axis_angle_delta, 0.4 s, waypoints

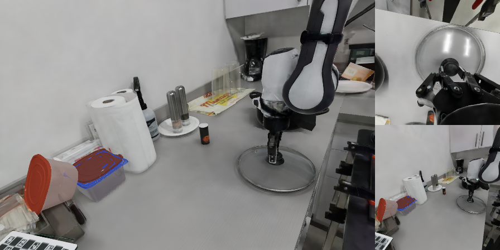R 396 14 50, -1 0 -100, -16 99 0, 47. Camera 234 589 483, 61 -65 -45, -77 -62 -14

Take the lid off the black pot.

position: 0.2 0.0 0.5; rotation: 0.53 -0.72 0.45 1.1; gripper: 0.7
